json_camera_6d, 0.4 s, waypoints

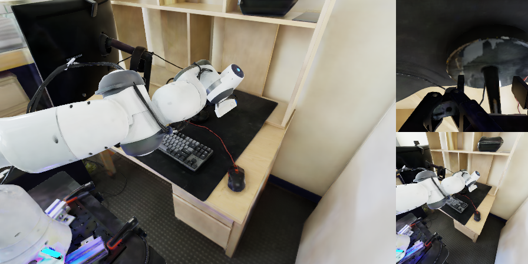R 12 -116 1054, -42 37 83, -69 46 -56, 62. Camera 631, 1 -77 -63
{"arm": {"position": [0.012, -0.116, 1.054], "rotation": [0.586, 0.807, -0.064, -0.691, 0.457, -0.560], "gripper": 0.062}}

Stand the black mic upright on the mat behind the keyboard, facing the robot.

{"arm": {"position": [0.044, -0.114, 0.997], "rotation": [0.584, 0.810, -0.058, -0.690, 0.456, -0.562], "gripper": 0.062}}
